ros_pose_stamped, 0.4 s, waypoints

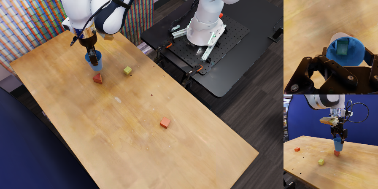R 553 -201 143, 2 0 -100, 42 91 1, 78. Camera 747 368 861, -29 -34 -89, -75 66 -1
pose: {position: {x: 0.5526, y: -0.2008, z: 0.1432}, orientation: {x: 0.215, y: 0.977, z: 0.002, w: 0.011}}
gripper: {position: 0.0780}

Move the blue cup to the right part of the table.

pose: {position: {x: 0.5546, y: -0.2936, z: 0.1197}, orientation: {x: 0.214, y: 0.977, z: 0.001, w: -0.001}}
gripper: {position: 0.0379}
